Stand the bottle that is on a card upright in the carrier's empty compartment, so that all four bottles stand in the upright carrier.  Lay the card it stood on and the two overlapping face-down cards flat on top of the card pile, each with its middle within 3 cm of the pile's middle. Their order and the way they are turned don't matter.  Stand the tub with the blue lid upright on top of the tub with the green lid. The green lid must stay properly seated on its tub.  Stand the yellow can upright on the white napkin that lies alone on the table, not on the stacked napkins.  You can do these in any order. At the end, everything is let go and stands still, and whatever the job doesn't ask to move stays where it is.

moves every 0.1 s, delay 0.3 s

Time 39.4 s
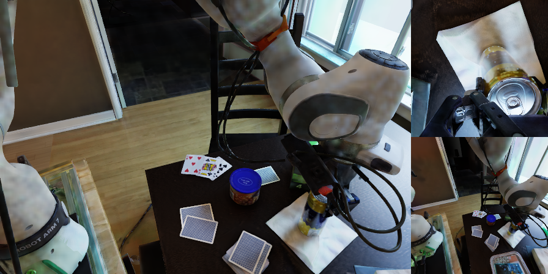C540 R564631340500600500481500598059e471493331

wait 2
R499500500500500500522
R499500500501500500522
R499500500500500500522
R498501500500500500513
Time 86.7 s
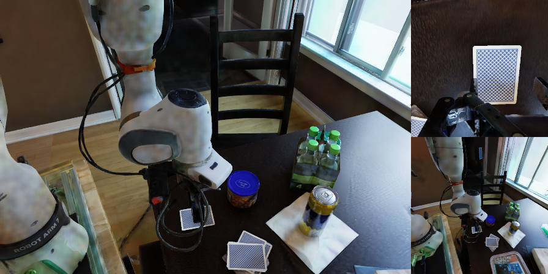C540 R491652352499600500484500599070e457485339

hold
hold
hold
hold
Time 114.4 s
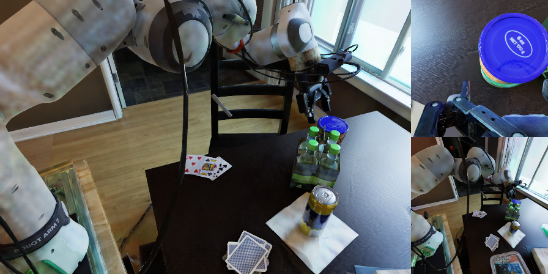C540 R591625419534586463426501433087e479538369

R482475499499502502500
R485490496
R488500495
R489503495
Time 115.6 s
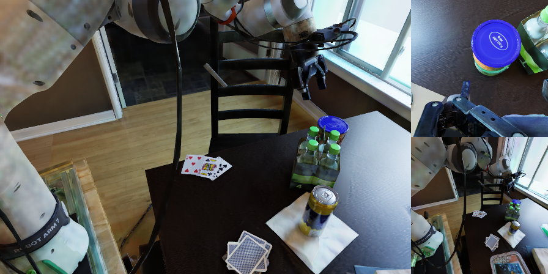C540 R584611422532587462425499434087e475527369

R502501501
R503500501
R503500501
R503500501
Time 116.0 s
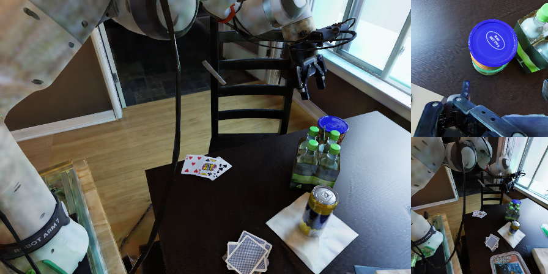C540 R583610421532587462425499434087e474526369

R503500501
R503500501
R503500501
R503500501
R503500501
R503500501
R502500501
R502501501
R502501501
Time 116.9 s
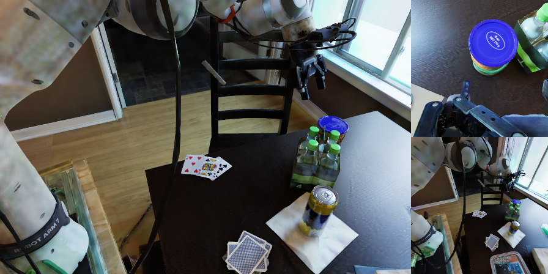C540 R583610421532587462424499435087e474526369

hold
hold
hold
hold
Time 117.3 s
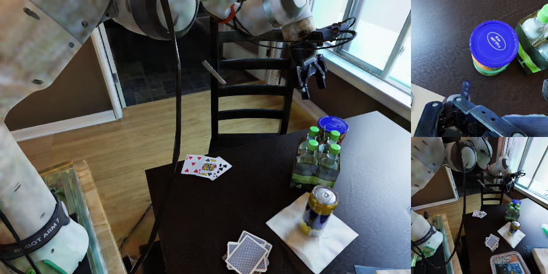C540 R584610422532587462425499434087e474526369

done
